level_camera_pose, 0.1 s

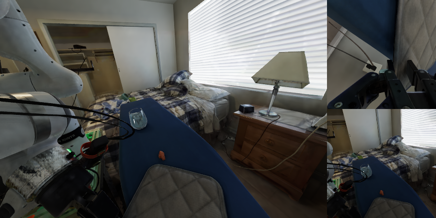R -118 298 99, 72 64 -27, 60 -77 -22, 24. Camera 289, -4 38 92, 99 11 0
R470575275572564473560423478024

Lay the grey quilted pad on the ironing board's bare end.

R470570276572564474560423478000
